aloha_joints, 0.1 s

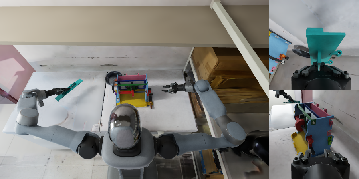R joints -104 -8 71 94 67 -11 -61, 477 -269 225, 30 78 -55, 94 -35 0, 39. L joints 99 22 -23 -55 69 4 -73, 519 549 170, 62 -63 -47, 59 76 -25, 7. Camera -174 -43 1177, 56 1 -83, 1 -100 -1
[1.733, 0.385, -0.404, -0.964, 1.200, 0.067, -1.281, 0.07, -1.811, -0.148, 1.241, 1.637, 1.172, -0.194, -1.067, 0.38]

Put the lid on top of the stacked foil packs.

[1.738, 0.399, -0.464, -0.990, 1.234, 0.039, -1.272, 0.00, -1.811, -0.148, 1.241, 1.637, 1.172, -0.194, -1.067, 0.38]
